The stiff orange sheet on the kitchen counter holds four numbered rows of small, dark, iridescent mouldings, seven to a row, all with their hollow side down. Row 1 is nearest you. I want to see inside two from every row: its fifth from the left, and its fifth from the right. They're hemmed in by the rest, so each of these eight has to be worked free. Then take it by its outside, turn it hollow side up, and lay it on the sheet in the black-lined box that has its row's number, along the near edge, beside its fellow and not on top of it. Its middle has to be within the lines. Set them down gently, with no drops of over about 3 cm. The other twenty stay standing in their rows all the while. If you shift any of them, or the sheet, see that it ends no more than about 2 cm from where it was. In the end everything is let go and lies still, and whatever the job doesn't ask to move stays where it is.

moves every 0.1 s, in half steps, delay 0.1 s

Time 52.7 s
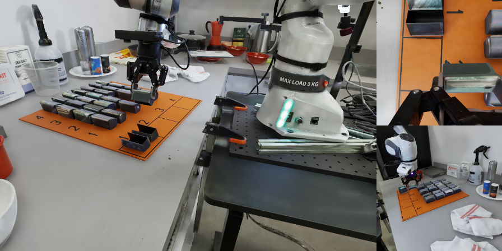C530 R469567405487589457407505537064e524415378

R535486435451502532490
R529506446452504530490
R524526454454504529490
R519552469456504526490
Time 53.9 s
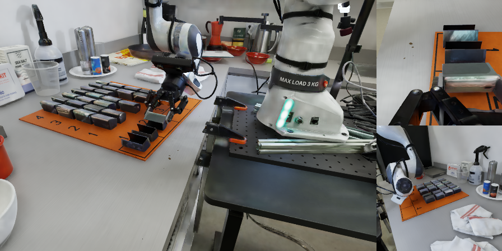C530 R480579389469549418407503537064e504437395

R486514504502504507490
R486514504503504508490
R489514504503504508490
R489514504503504505490
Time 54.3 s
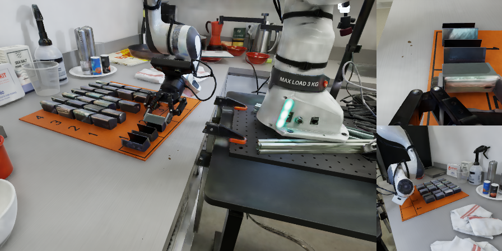C530 R479580389470548418407503536064e503438395

R489512504503504505490
R486510501503504505524
R486512498503504505524
R487510499506504505523
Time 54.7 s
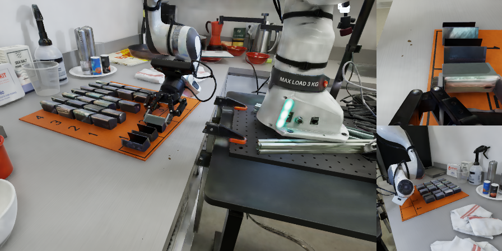C530 R479581389470548418407503536069e503439395

R489508501509504502515
R490508502523504498506
R492506503536504492500
R493504502549504487500
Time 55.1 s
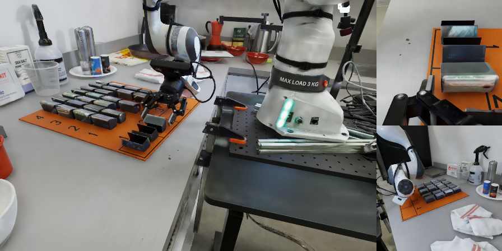C530 R478582390470551419407502536088e503438394

R494492498554504483500
R497484495555504482500
R501480496555506482500
R506480500553508482500
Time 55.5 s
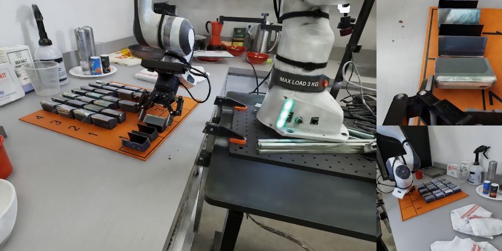C530 R477584390477571434406502535088e507430383

R512480505553508482500
R513480509553508482500
R514480512554508483500
R515480510554506483500
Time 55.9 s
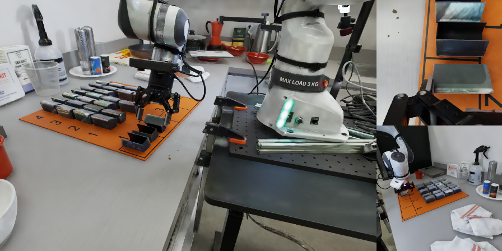C530 R476584390485588454407502536088e515423372

R515480510553504482500
R518482510553502482500
R516484512553502482500
R516486512548502484500
